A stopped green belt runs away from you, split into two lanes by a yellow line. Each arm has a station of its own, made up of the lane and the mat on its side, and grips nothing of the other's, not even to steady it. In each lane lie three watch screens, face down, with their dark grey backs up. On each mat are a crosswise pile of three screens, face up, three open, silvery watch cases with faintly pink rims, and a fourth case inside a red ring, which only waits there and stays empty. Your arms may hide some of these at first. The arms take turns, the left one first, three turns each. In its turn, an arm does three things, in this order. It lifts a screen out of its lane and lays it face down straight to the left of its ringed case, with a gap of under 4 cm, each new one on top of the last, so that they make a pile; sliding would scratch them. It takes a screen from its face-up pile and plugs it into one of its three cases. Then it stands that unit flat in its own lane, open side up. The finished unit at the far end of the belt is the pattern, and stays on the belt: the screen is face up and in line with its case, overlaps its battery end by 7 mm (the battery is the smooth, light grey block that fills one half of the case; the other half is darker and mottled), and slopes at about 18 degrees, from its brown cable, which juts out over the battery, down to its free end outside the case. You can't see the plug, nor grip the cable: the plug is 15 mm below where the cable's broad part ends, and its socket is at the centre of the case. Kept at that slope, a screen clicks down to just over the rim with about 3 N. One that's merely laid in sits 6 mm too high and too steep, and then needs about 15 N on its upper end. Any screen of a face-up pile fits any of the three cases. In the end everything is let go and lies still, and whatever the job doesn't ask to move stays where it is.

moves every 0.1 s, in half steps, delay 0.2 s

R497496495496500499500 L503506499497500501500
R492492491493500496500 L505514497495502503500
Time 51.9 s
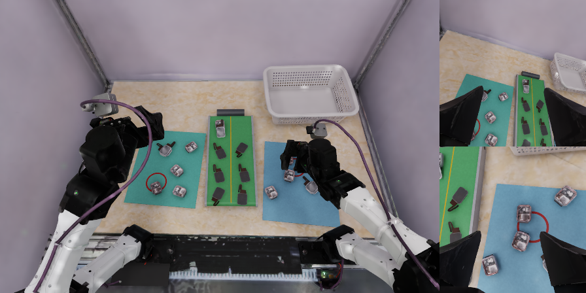C560 R555707361486554583598519504088 L445642357504514599594467500087

R477472472477502487500 L516550490478504510500
R461448456465506479500 L524582484464506516500
R454426446456510474500 L539630476444510524500
R466432435449516467500 L541660469430510530500
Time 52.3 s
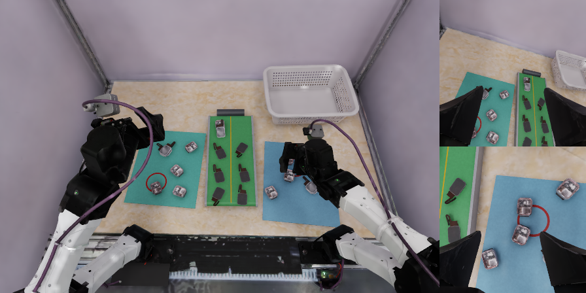C560 R553707358486560579599515506088 L446645356506518598595469500087

R496468438453518469500 L541676463422510534500
R519492445463518472500 L536684457419510538500
R534506458477516480500 L530668457429508534500
R531500474488514486500 L526648456436506530500
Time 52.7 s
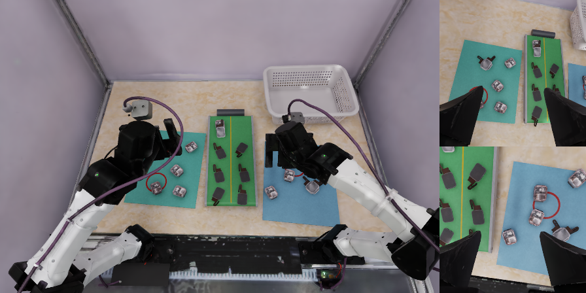C560 R541696353492575565600506504088 L455667354509550586599484499087

R518490489496510492500 L516598461457504518500
R509484499501506496500 L509554471474502509500
R506484502503504497500 L502524482487500502500
R503484503505504497500 L500510487494500500500
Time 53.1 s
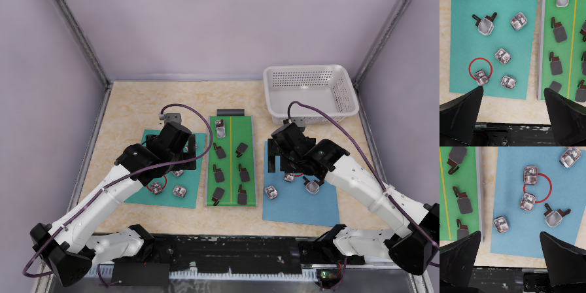C560 R545698348500581558600500499088 L460689350502576565600500498087

R503486505505504497500 L499508489
R503490505 L499506491
R503496503 L499506491
L499506491
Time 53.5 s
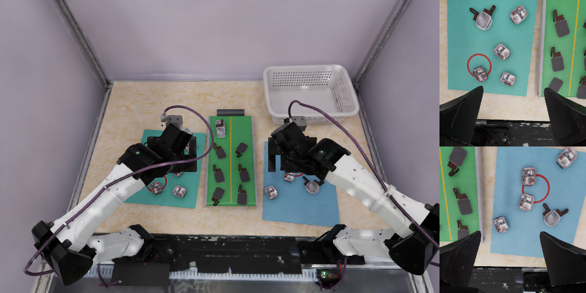C560 R545696348502580560600499498088 L460691349502577563600500497087

L498506493
L500504494
hold
hold
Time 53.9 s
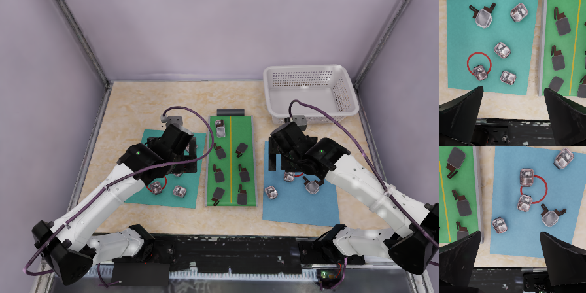C560 R546696348503580560600498497088 L460692348501578562600500498087

hold
hold
hold
L503498505500498500460
L506498508498496499460
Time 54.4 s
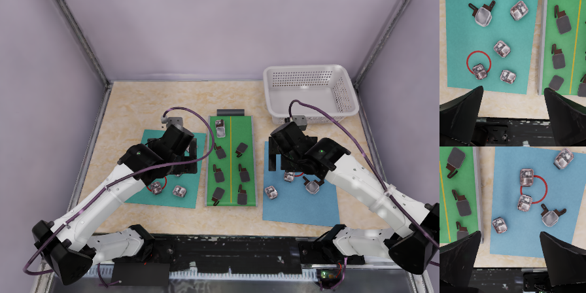C560 R546696348503580560600498497088 L460692347501579562600500497087

L527508529494490498471
L547516550490484497500
L576530580488474492500
L593540598487468488500
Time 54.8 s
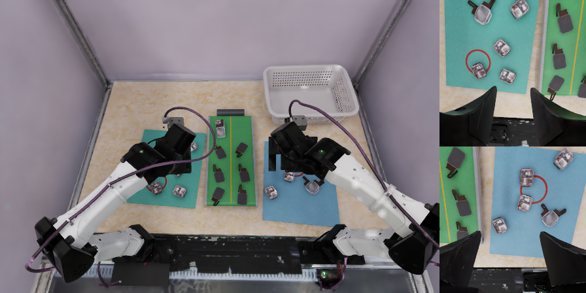C560 R546696348503580560600498497088 L461694348499580559600501500047

L606552611488462484500
L611560614487460481500
L609564614489458480500
L604564610489460480500
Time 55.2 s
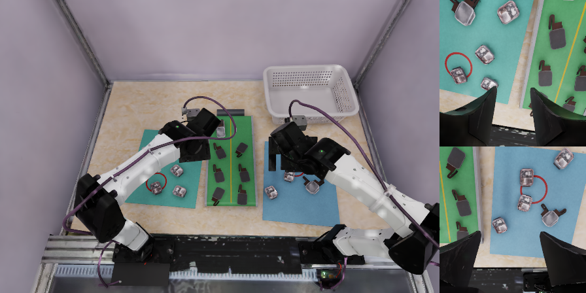C560 R546696348503580560600498497088 L476705363490588547599503515047

L583562589491466482500
L560560569492470485500
L529552541495478490500
L510544528498484493500
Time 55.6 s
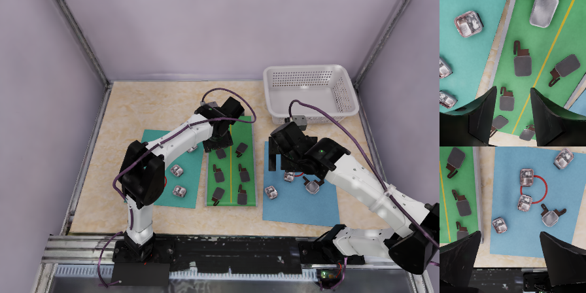C560 R546696348503580560600498497088 L490717376489591540596499529047

L504534522502490494500
L500532521504494495500
L495532517503496497500
L493530515
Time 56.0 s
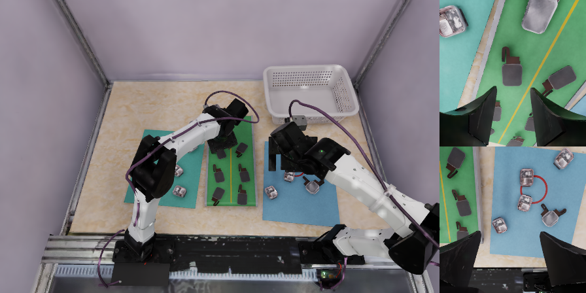C560 R546696348503580560600498497088 L493724378489592538594497534047

L495520517
L495514517
L493512515
L490512512
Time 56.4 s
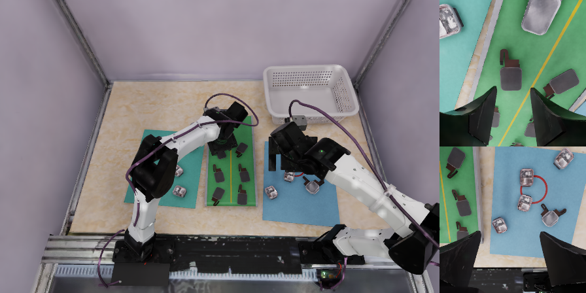C560 R546696348503580560600498497088 L493726378490592539594496535047

L490512512
L488512511
L491510510
L494506506
